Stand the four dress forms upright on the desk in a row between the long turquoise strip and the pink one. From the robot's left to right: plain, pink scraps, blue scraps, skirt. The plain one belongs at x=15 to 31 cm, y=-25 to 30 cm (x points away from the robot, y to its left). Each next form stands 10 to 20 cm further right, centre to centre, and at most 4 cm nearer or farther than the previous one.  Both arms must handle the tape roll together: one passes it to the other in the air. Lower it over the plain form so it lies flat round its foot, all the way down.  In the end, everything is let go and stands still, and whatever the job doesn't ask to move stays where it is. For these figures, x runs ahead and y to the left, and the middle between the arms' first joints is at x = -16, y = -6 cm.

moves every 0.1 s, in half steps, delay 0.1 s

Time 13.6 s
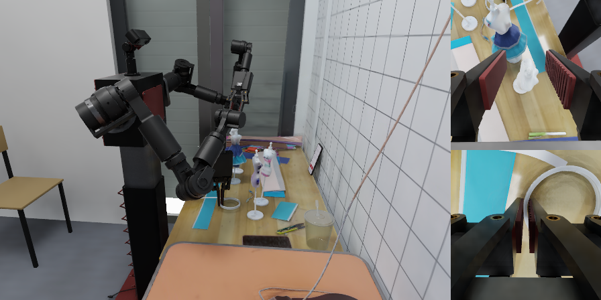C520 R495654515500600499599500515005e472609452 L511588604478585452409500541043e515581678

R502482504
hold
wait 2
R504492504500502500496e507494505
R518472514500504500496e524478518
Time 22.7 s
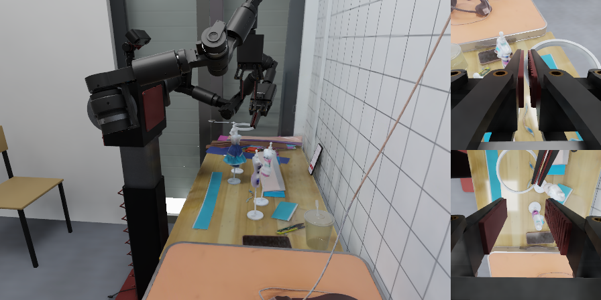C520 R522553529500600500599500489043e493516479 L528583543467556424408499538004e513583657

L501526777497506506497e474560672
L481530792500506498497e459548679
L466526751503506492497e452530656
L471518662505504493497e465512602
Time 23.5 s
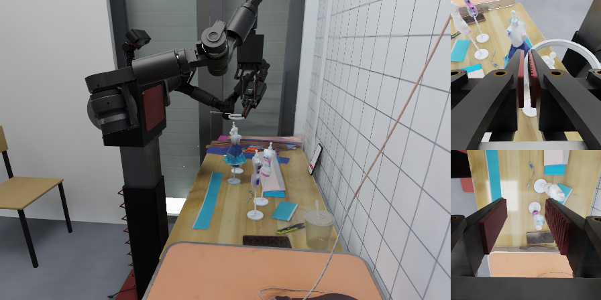C520 R522553529500600500599500489043e493516479 L523589608463558427410500545004e505593694

hold
L497502488
L492506479
L489508475
L494506485
L495510487
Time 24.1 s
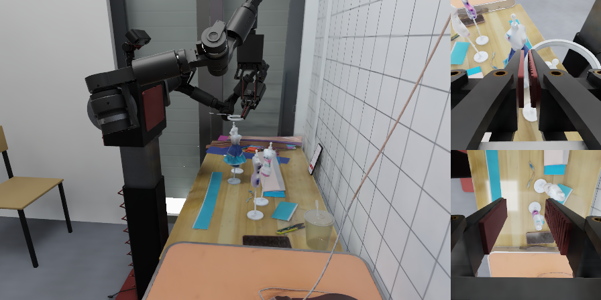C520 R522553529500600500599500489043e493516479 L521590604463557427411500545004e504594692

L492514481
L490518479
L492514485
L495516488
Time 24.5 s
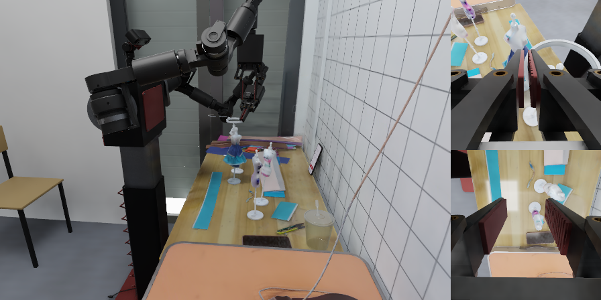C520 R522553529500600500599500489043e493516479 L520593600463557427411500545004e503597691

L495522490
L495528490
L497522492
L498522496
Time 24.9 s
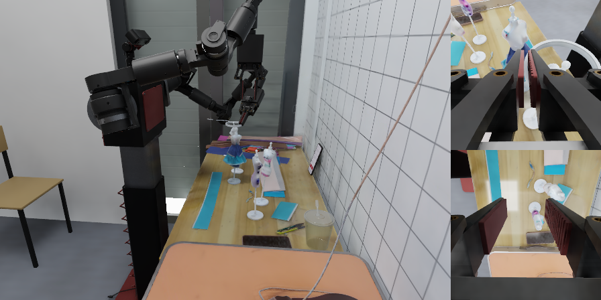C520 R522553529500600500599500489043e493516479 L519597598463557427411500545004e501599691

L500526498
L500530500
L500522500
L500522500
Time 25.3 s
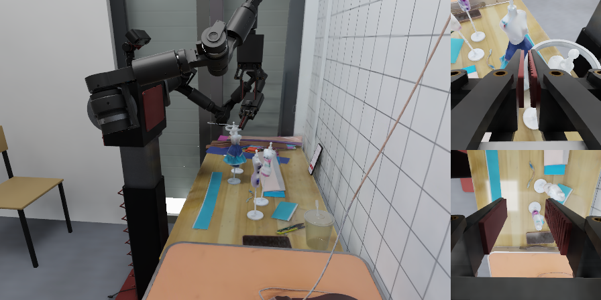C520 R522553529500600500599500489043e493516479 L519603598463557427411500545004e499602691

L500526500
L500530500
L500524500
L500522500
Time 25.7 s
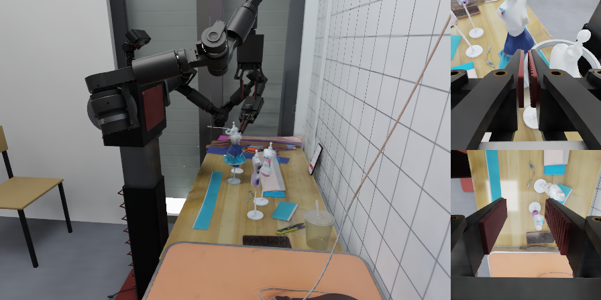C520 R522553529500600500599500489043e493516479 L519608598463557427411500545004e496604691

L500526500
L502530500
L502524500
L502522500
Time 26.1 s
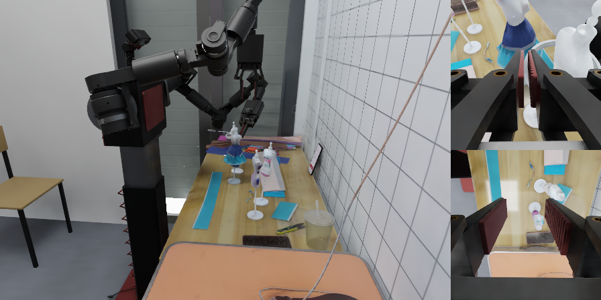C520 R522553529500600500599500489043e493516479 L519613598463557427411500545004e494606692

L504526500
L506530499
L504522500
L502522500
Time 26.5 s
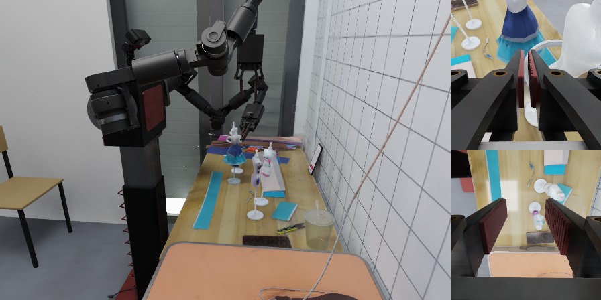C520 R522553529500600500599500489043e493516479 L520618598463557427411500545004e492608692

L504526500
L504530500
L504522500
L502522500
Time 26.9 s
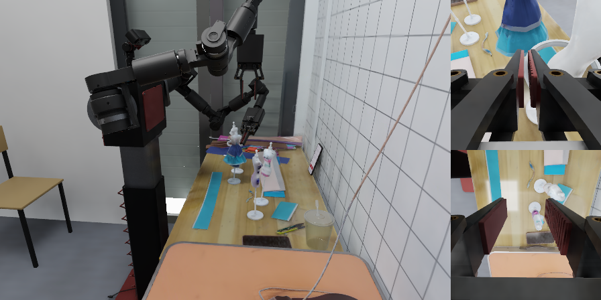C520 R522553529500600500599500489043e493516479 L521623598463557427411500545004e491609692

L504526500
L502530500
L502522500
L502522500
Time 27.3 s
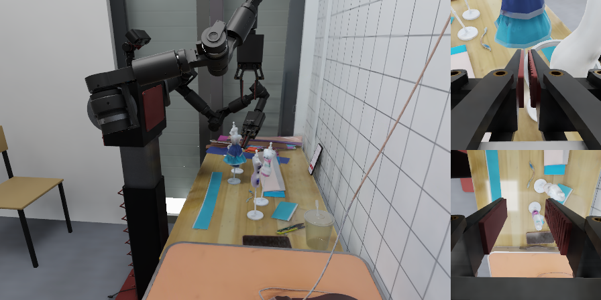C520 R522553529500600500599500489043e493516479 L522628598463557427411500545004e489610691

L502526500
L502530500
L502524500
L500522500
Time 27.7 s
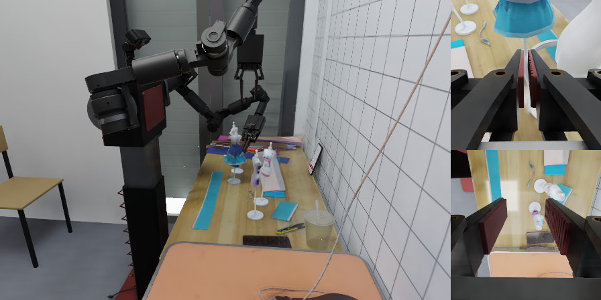C520 R522553529500600500599500489043e493516479 L522633598463557427411500545004e488611691

L500526500
L502530500
L502522500
L500522500
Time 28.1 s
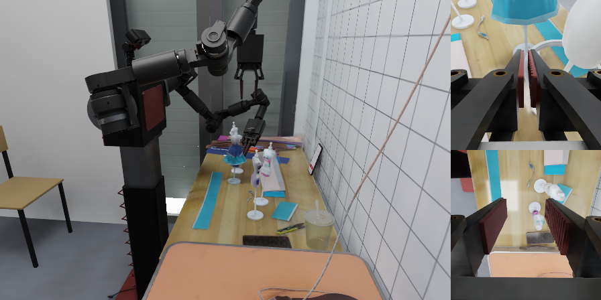C520 R522553529500600500599500489043e493516479 L523638598463557427411500545004e486612691

L500526502
L500530502
L500524500
L500522500
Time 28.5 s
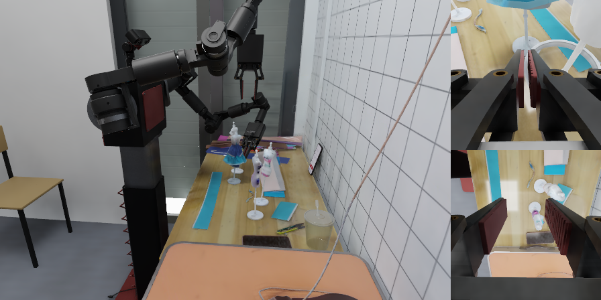C520 R522553529500600500599500489043e493516479 L523643598463557427411500545004e485613691

L502526500
L502530500
L500522500
L500522502
